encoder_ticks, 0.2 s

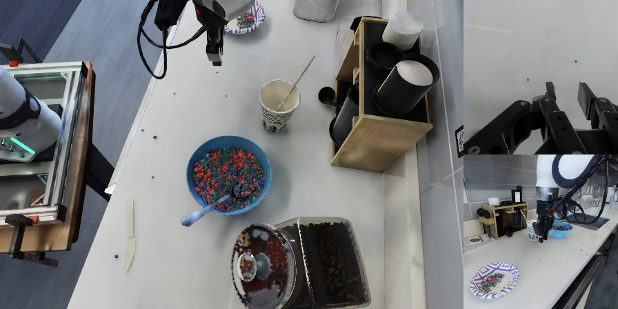R joints -3 1 11 -133 0 135 15, 507 68 97, 1 2 -100, 15 99 2, 31. Camera 512 -469 651, 2 45 -90, 100 -7 -1
2008,2059,2169,533,2053,3584,2218,31

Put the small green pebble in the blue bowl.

2027,2090,2183,520,2024,3619,2290,30
